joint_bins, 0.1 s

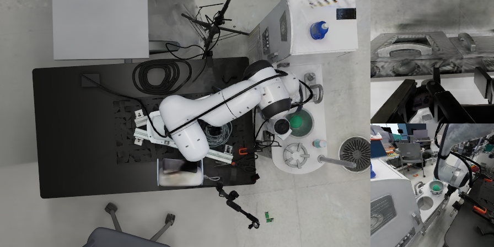R joints 28 67 -16 -111 100 164 -80, 460 15 44, 6 8 -100, -5 100 7, 47. Camera -58 22 2029, 5 0 -100, 100 -3 5

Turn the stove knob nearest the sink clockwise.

128 128 128 128 129 128 127 134
